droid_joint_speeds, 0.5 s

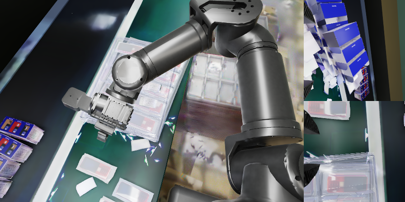R joints 67 -104 -61 -122 -151 35 -63, 393 -292 127, 26 -2 -96, -7 -100 0, 54. L joints 86 35 135 -152 130 54 -2, 263 325 373, 78 -23 -58, -28 -96 1, 94. Camera 190 -130 766, 13 -43 -89, -96 -29 0

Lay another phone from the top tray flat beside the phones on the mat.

[-0.17, 0.54, -0.09, 0.47, 0.60, 1.03, 0.60, 0.42, 0.00, 0.00, 0.00, 0.00, 0.00, 0.00, 0.00, 0.00]
